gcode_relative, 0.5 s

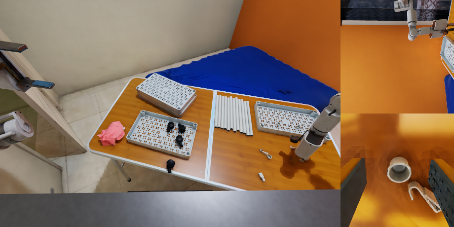R 328 -574 26, -14 -12 -98, 67 -74 -1, 46. L 376 326 462, -22 -98 -1, 0 1 -100, 94. Base. Camera 61 0 668, 63 -1 -77, -1 -100 0

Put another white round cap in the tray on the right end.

T1 G91 G1 X-1.3 Y-1.8 Z-6.6 A0.0 B0.0 C0.0 S0.1
T2 G91 G1 X0.0 Y0.0 Z0.0 A0.0 B0.0 C0.0 S93.9
